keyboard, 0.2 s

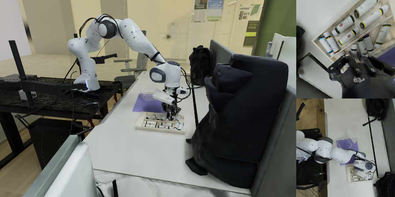R 137 544 922, 0 100 0, -69 0 72, 23. Camera 570, 0 41 91, 100 0 0

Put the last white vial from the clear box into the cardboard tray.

> x22
